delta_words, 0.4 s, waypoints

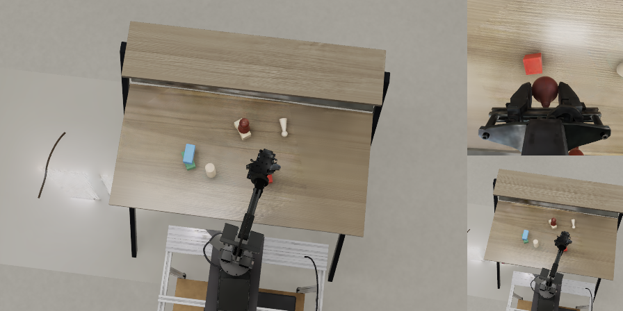R 86 1910 378, -1 100 0, -100 -1 3, 31. Camera 2019, 0 98 22, 100 0 0

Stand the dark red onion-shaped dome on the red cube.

R right 15 down 15 near 5 cw 1 close 11
